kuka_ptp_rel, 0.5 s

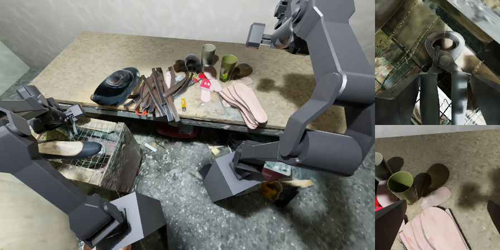R joints -35 71 74 -44 1 1, 288 -439 280, 61 -46 -65, -60 -80 0, 85. L joints 19 131 89 -21 0 7, 497 402 -16, 44 15 -88, 22 -97 -6, 49. Camera -54 6 555, 48 -19 -86, -37 -93 0

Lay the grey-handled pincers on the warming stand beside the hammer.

R: GRIP(85.6)
L: PTP_REL {A1 -0.02, A2 -0.27, A3 -0.25, A4 0.29, A5 0.13, A6 -0.21}
L: GRIP(64.0)
